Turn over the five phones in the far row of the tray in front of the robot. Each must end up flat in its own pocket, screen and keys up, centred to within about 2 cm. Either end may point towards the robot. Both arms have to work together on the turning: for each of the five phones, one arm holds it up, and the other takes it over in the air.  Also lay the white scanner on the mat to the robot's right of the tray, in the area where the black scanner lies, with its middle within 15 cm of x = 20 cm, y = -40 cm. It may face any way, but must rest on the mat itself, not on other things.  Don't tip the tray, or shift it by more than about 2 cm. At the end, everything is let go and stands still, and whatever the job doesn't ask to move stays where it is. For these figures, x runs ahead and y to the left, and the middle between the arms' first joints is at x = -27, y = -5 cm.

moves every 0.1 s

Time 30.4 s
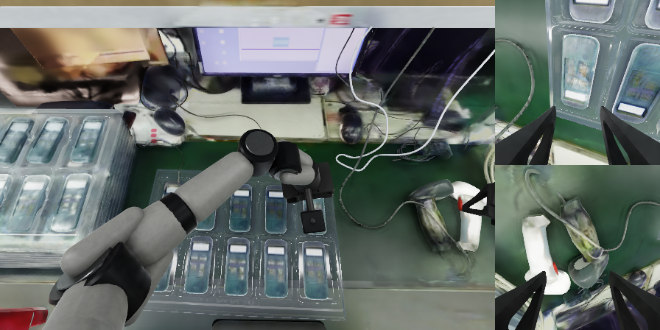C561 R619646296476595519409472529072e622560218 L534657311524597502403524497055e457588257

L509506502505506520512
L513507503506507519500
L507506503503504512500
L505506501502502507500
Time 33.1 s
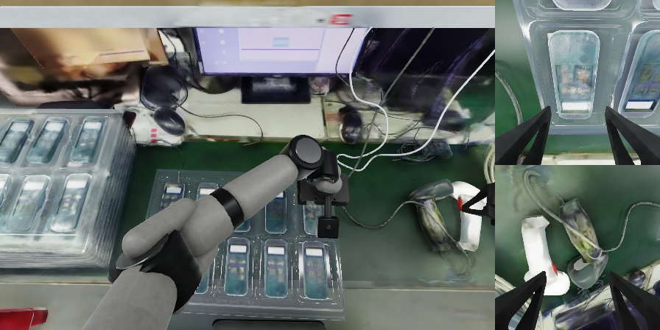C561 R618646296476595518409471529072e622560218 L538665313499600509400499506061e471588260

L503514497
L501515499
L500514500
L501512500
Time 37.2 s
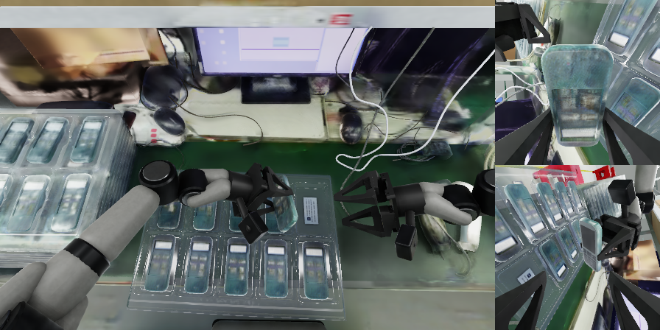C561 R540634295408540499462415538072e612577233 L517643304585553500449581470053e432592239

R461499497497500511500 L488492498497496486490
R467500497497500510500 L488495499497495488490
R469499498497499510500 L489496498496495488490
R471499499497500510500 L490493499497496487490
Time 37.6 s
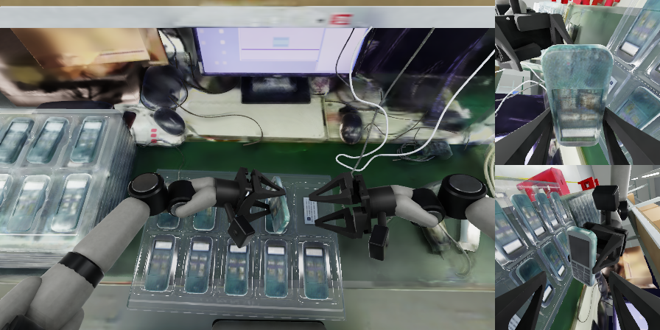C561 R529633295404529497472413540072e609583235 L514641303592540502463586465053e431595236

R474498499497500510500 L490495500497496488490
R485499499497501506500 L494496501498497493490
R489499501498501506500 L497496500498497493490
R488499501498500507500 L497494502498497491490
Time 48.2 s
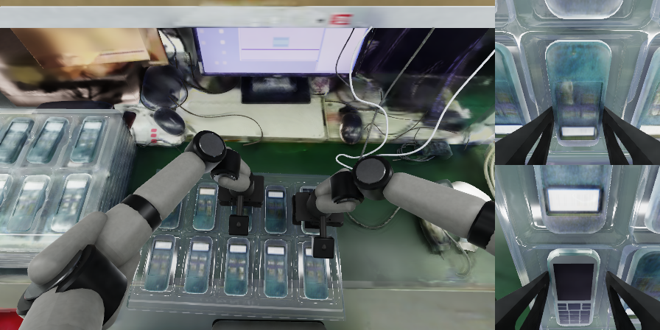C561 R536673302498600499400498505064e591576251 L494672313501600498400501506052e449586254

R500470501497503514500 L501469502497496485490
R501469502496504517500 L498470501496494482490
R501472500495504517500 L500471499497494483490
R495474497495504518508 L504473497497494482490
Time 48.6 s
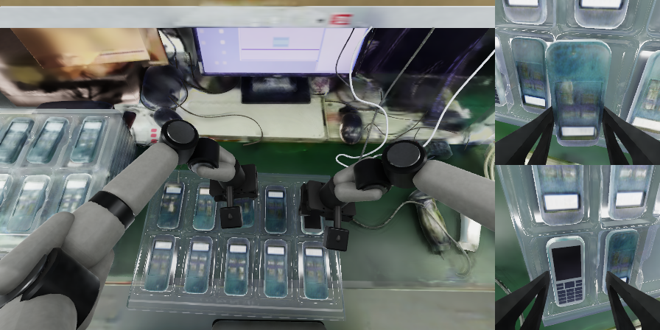C561 R535661302475597494403476510066e597572249 L494661313524597494403524498052e443582252

R493474497496504518508 L505474496496495482490
R493476496495504518505 L504477496496494482490
R492478495495504518500 L506480494495494481490
R491481493495504518500 L506482493495495481490
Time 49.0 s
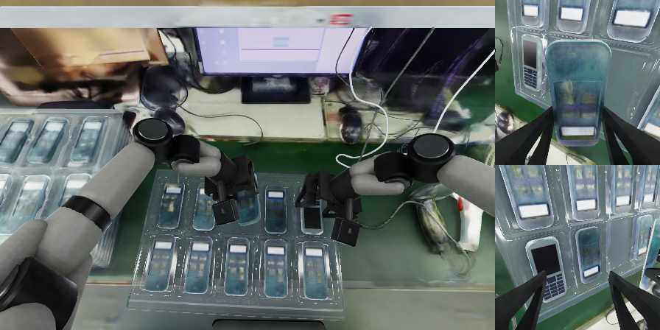C561 R531651301452587491413453516071e600571246 L497652311548587491413547489052e439582250

R491482493494504518500 L506482493496495482490
R489482493494504518500 L507483493496494482490
R488483494495504518500 L507485492495494481490
R490486493495504518500 L508485493495494481490
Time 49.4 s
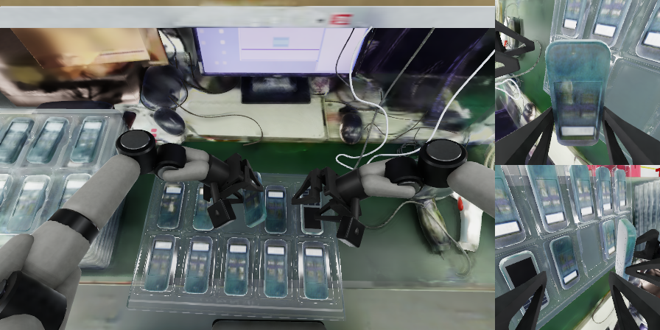C561 R526644299431572489428435524071e603574244 L501646308569572490428566478052e435584246

R490486493494504519500 L509486493496494481490
R488487493494504519500 L508487492496495481490
R488488494495504518500 L509488492495495481490
R489490495495504518500 L508490493495494481490
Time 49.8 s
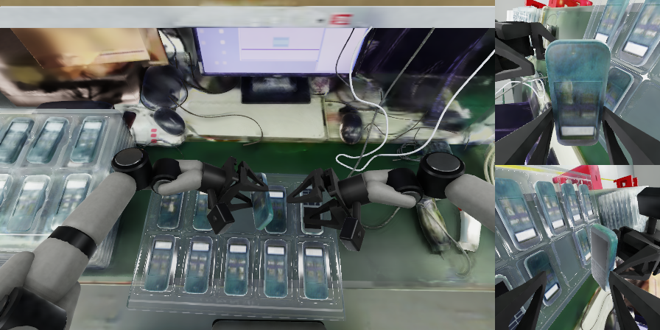C561 R521639297415551489448420531071e603580242 L505642305586551492449580469052e434589243

R489490495494504519500 L508491495496494482490
R494495497496503512500 L504494496497497489490
R492496496496502511500 L506494496497497488490
R492493498497502513500 L506491498497496486490
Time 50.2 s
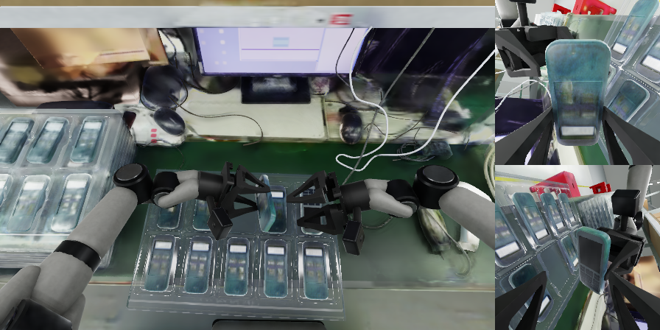C561 R519636296406534490465414537071e603585241 L506640304594535495466586463053e434594240

R492494498497502512500 L506493498497496487490
R494498496496502510500 L506497497497497489490
R495497498497502511500 L504494501498496488490
R495496499497502511500 L504494501498496488490
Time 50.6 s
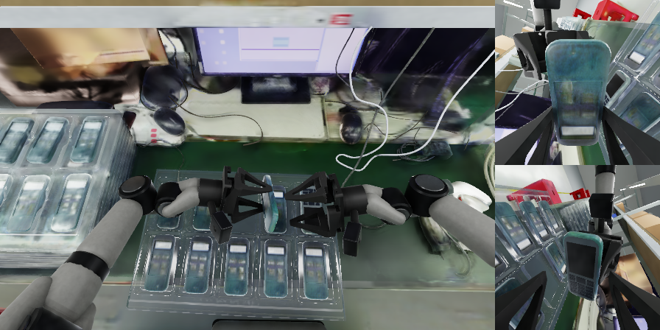C561 R517634296402518492480411542071e601591240 L509638303598520498481589459053e435599239

R495499498498501508500 L504497499498498491490e504505500
R495499497497502510500 L504497500497497489490e506507500
R495498499497503513500 L504497500497496487490
R496501497497502511500 L506496499498497488490
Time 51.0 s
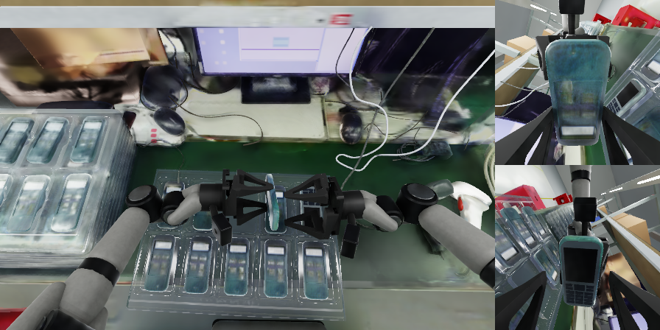C561 R515633295400504495495411545071e599597239 L510637303600505503497589455053e438603238

R497502497498500505500 L503501498498499494490
hold
R500498501 L499498502
R500498501 L500496502
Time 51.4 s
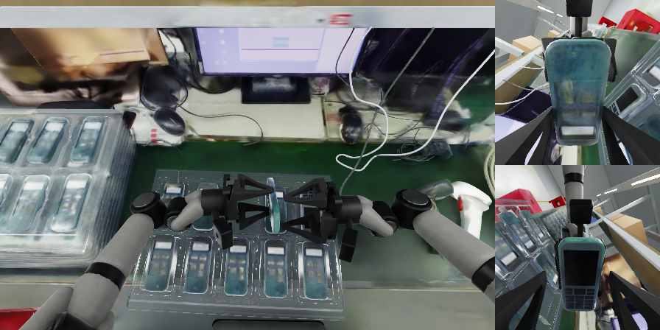C561 R515634294400501495497412547071e598599238 L511638302600502503500588453053e439605237

R500498501 L500497502
R500498501 L500497501
hold
hold
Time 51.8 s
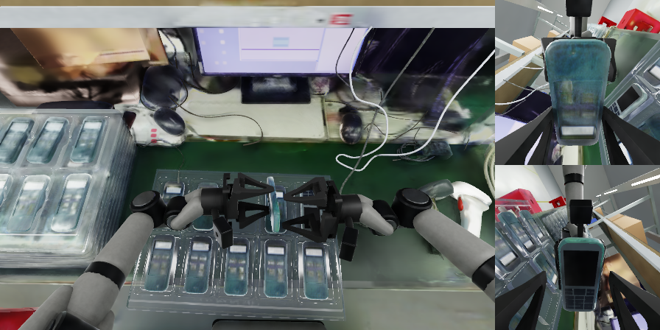C561 R515634295400501495497411546071e598599238 L511638302600502503500588453053e439605238

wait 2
R494498499500501501496
R489497498
R486498498
R486502497
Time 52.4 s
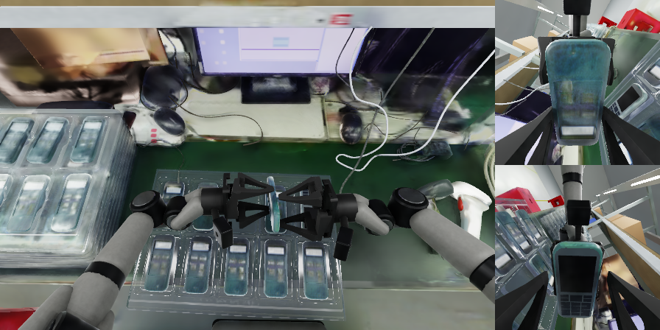C561 R512633295400501496498411545068e597599238 L511638302600502503500588453053e439605238

R488503498
R491502498
R495503498499500500475
R497503497499500499475
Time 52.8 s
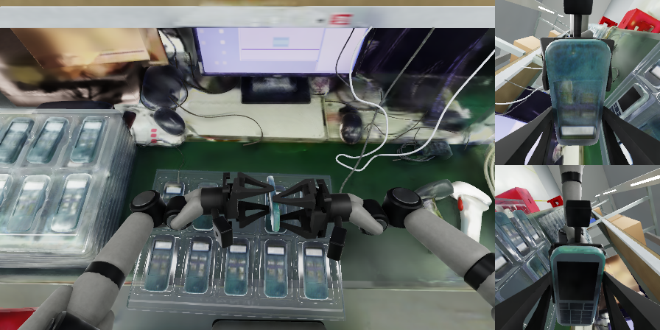C561 R509632295400500496498411545054e596600239 L511637302600501503501588453053e439605238

R498503498499500499487
R498502498499500500491
R498502498499500500491
R498502497499500500491
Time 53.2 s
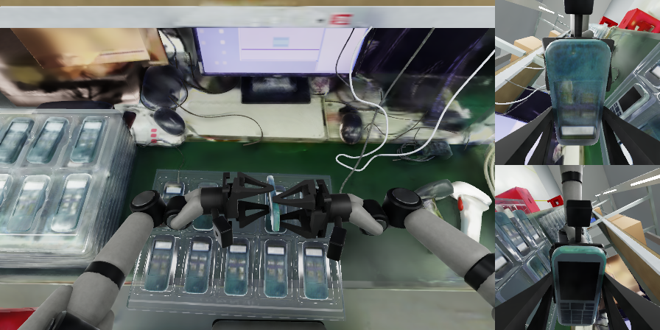C561 R509632295400500496498411545053e597599239 L511637302600501503501588453053e439605238

R498502498 L500501500500500500514
R499501499 L500500500500500500514
L500501500500500500511
hold
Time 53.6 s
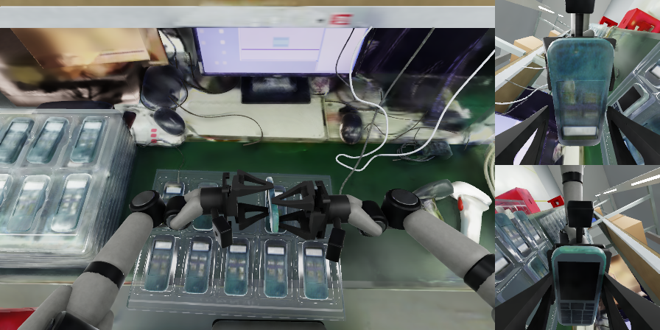C561 R509633294400500496498411546053e597599239 L510637303600501503501588453065e439604238

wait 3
R500501501502498492490 L488501500502501508500
R500503501504497484490 L478502500504504516500
R499502502506495479490 L468502502506505521500
R502502507507496478490 L466501504507505521500
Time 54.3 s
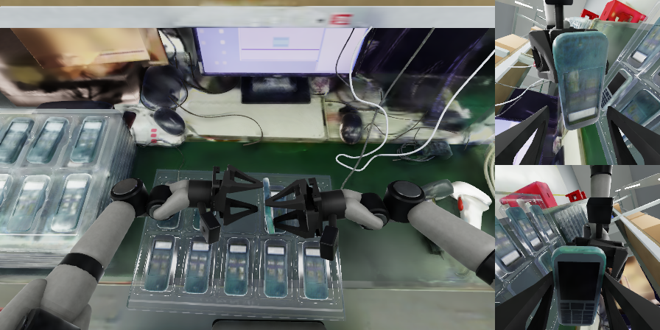C561 R507635294402520492478412542053e599593241 L502637304598520500482590459065e434597239

R498504506507496479490 L467505501506505521500
R495505506506495480490 L467507501505505521500e488470505
R494507507506495479490 L466506502505506521500e492471507
R493508508506496479490 L465504506505505520500
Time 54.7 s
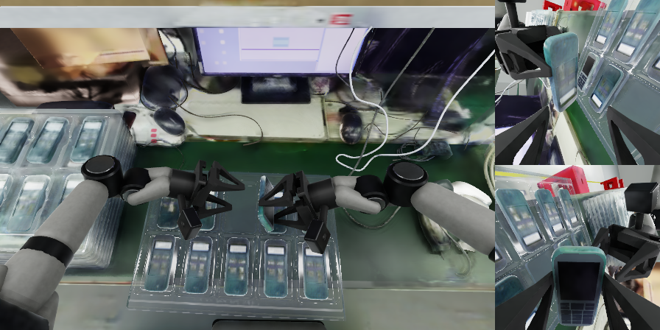C561 R505639297413549489451420534053e598584245 L490640304588547495454583469065e430587241

R489506507506496480490 L462506508505504521500
R487507507506495480490 L462507508506504521500
R487509508506495480490 L463507509506505520500
R487510509507495480490 L464507508505505520500
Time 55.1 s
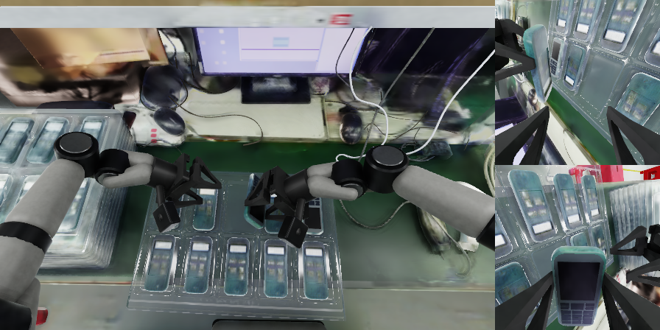C561 R499642299430571488429434526053e593579250 L475643308571570494430569480065e429581242

R490513509507495479490 L466510508505504520500
R491515508506495479490 L470509508506505520500
R491515509507495479490 L470511508506505520500e500488504
R490516509507495479490 L473510508505505520500e501486504
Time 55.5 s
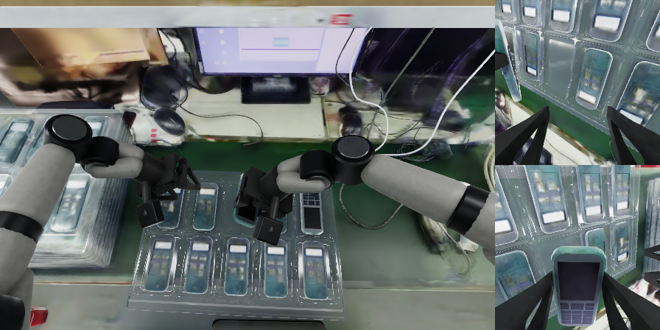C561 R495649301453588490412455518053e584576255 L463648311548588497413548489065e429578244

R491516508507495479490 L476509509505505519500
R492517508507495479490 L474512508506505520500
R494517507507495479490 L479514506506505520500
R496518507506495479490 L481516505505505520500e499492500
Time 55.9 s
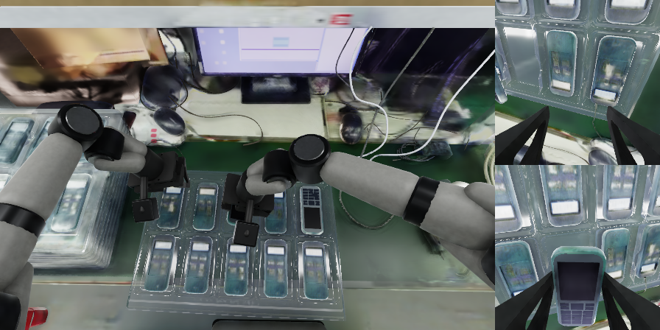C561 R492657303480598494402481510053e572576260 L454652315523597503403523499065e429576244

R497518506506495481490 L481519502504505521500e500491500
R499518505506496483490 L484516503505505519500
R500511503504498490490 L490507504504503512500
R501510503502499496490 L494509500501501506500
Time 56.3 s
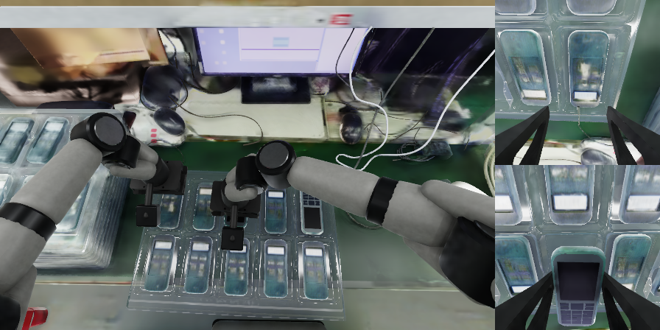C561 R490662304497600499400497505053e562576261 L450658316503600507400503505065e430575244

R504511503 L494512499501500504500
R506514503 L495514499500501503500
R504509502 L498513496
R502505501 L503510497
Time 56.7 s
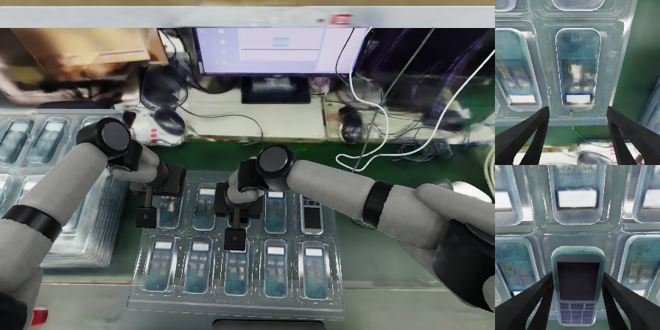C561 R492666304500600499400500507053e561578261 L448661317499600509400498506065e430577244

L500508498
L499508498
R501501501 L500508498e501499501
L500507499e501498501
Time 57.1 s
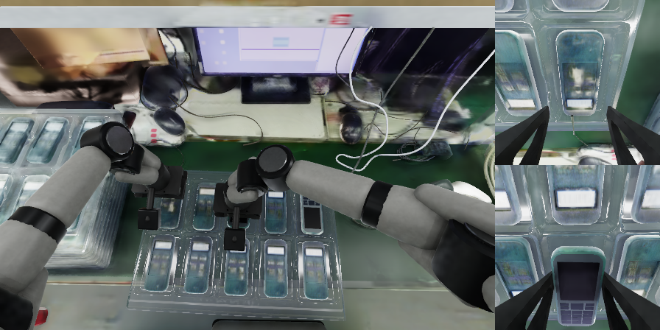C561 R492666304499600499400500506053e561578261 L448664316499600508400499506065e431578245

L499508498
L500504501
L500503500
L500503499
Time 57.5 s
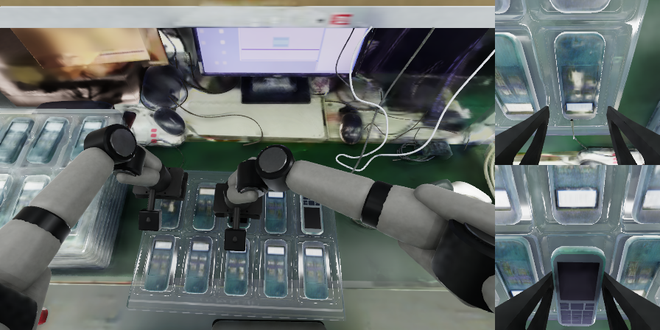C561 R492666304500600499400500505053e561578261 L448665317499600508400499506065e432578245

L499502499
L499502499
L499502499
L499502499
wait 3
R500504502 L500506498
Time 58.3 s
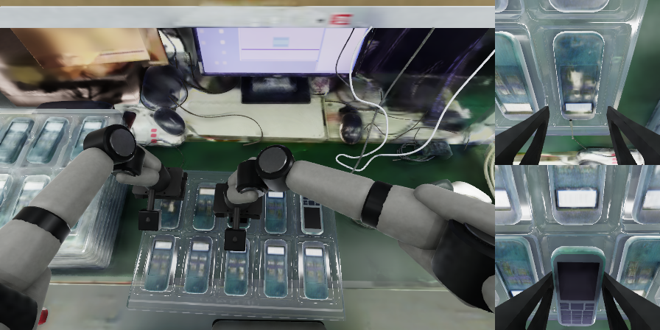C561 R492666305500600500400500505053e561578261 L447665317499600508400499506065e432578245

R500509503 L500511497
R500513502 L500515497
R499513500 L500518497
R498511501 L501515499
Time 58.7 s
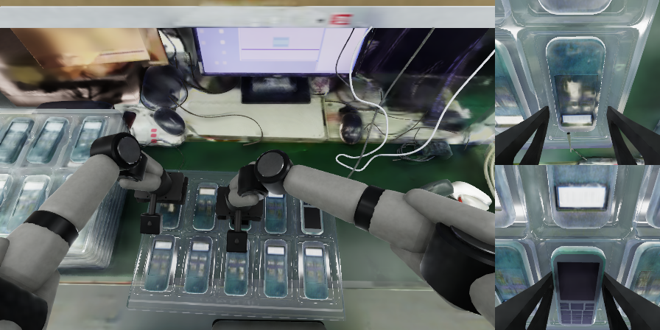C561 R493672305501600500400501505053e559580260 L447671316499600508400498507065e433581245

R497509501 L502512500
R497506501 L501508501
R497503501 L500506501
R498501502500501500514 L500503501501499500477
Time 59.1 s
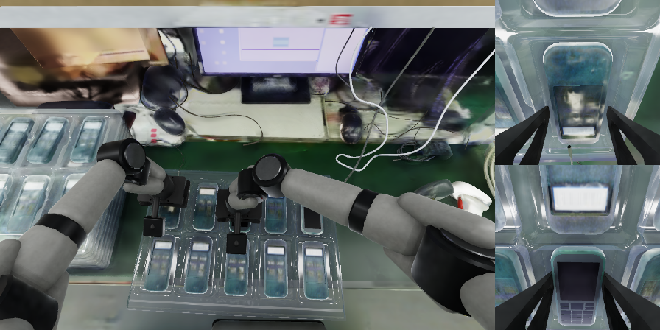C561 R492674305501600499400501504054e557582260 L447674316499600508400498507060e434583246

R499499502500501500513 L501500501501499500477
R499498501500501500511 L500499501500500499487
R500498501 L502499500500500499490
R501499502 L500498501500500500490
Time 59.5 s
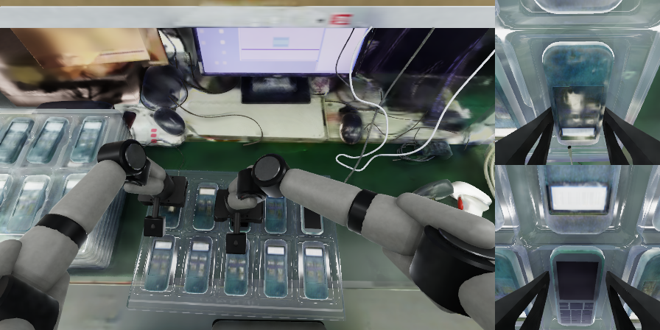C561 R492675305501600499400501505065e557582260 L447674316499600508400498507053e434583246

R501499502 L500499500500499500490
R500492502 L500496499496499500490
R500486500 L500494496491500500490
R500477500500503506500 L501493497490500500490
